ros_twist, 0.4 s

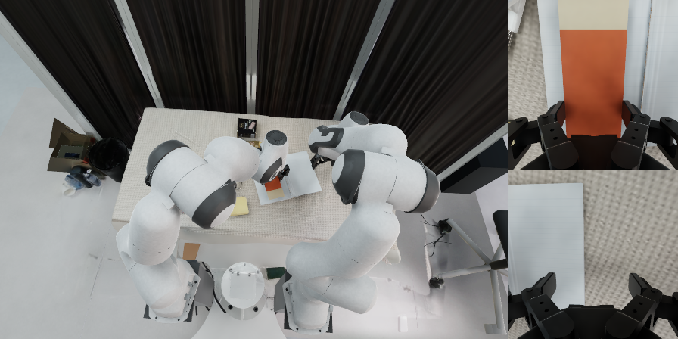R 495 -312 62, -5 15 -99, 32 -94 -16, 85. L 413 -94 50, 0 -2 -100, 31 -95 2, 64. Camera -122 -34 1190, 45 1 -89, 7 -100 2

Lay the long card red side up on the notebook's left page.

right_twist: {linear: {x: 0.000, y: -0.001, z: -0.002}, angular: {x: 0.00, y: 0.00, z: 0.00}}
right_gripper: {position: 0.085}
left_twist: {linear: {x: 0.002, y: -0.003, z: -0.033}, angular: {x: 0.04, y: -0.01, z: 0.00}}
left_gripper: {position: 0.024}
